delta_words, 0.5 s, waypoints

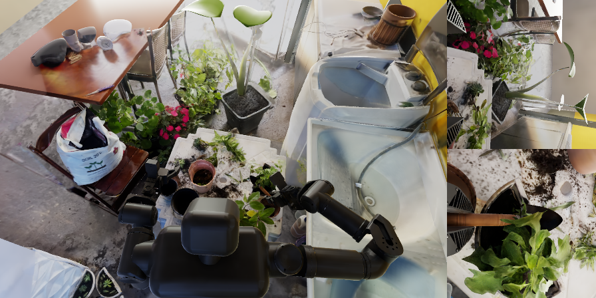R 261 1140 498, -30 87 38, 78 0 63, 15. L -236 998 628, 17 29 94, 98 0 -17, 94. Camera 1257, 2 82 57, 100 -3 0

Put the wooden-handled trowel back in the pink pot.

R right 1 up 41 near 1 tipaway 0 close 15
